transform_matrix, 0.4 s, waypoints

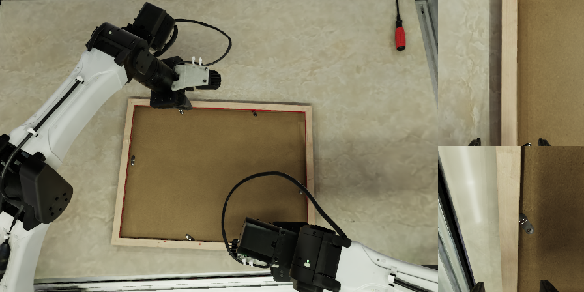R 102 -118 57, 0 -1 -100, 100 -7 0, 44. L 435 69 63, -4 -46 -89, -100 8 0, 42. Camera 141 9 758, 25 -1 -97, -4 -100 0
right matrix: 0.066 0.998 0.000 0.102 0.998 -0.066 -0.009 -0.118 -0.009 0.000 -1.000 0.057; gripper: 0.044
left matrix: -0.068 -0.997 -0.038 0.435 -0.883 0.078 -0.463 0.069 0.464 0.002 -0.886 0.063; gripper: 0.042

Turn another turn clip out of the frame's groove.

right matrix: 0.065 0.998 0.000 0.102 0.998 -0.065 -0.009 -0.118 -0.009 0.000 -1.000 0.056
left matrix: -0.057 -0.997 -0.043 0.434 -0.886 0.071 -0.459 0.072 0.461 0.012 -0.887 0.056; gripper: 0.044
